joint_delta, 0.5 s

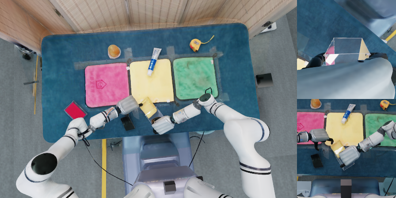R joints 84 -91 -19 -57 -136 69 3, 275 -15 65, 0 0 -100, -56 83 0, 81, tips -13 79 141, -19 146 151, -26 80 94, -40 82 78, -56 83 70. L joints -57 -75 1 -72 122 42 -31, 366 133 70, -38 -19 -91, 46 -89 0, 83, tips 16 79 139, 30 150 147, 28 78 83, 42 83 73, 66 78 80. Camera 330 49 884, 11 -1 -99, -10 -99 0

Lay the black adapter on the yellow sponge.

R500500500500500500500479t500500500i500500500 L551523540512554593512494t500501500
